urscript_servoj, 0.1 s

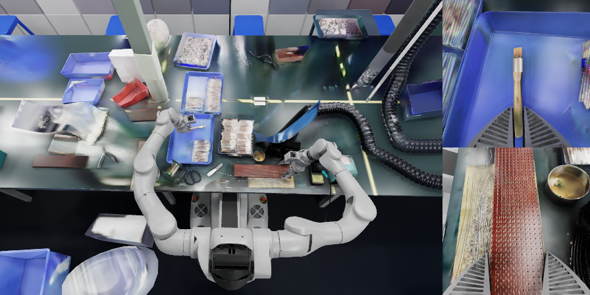R joints -44 -78 -52 -98 18 -12 73, 450 -300 26, 1 43 -90, 100 -3 0, 76. L joints 9 37 87 -52 -14 19 -54, 732 251 29, 34 -19 -92, -93 -21 -30, 12. Camera -110 17 1393, 46 2 -89, 1 -100 -2
servoj([-0.7745, -1.3649, -0.9052, -1.7134, 0.3118, -0.2150, 1.2688]) # right
rq_move(93) # right
servoj([0.1611, 0.6514, 1.5120, -0.9152, -0.2496, 0.3396, -0.9354]) # left
rq_move(229) # left

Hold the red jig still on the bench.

rq_move(101) # right
rq_move(201) # left
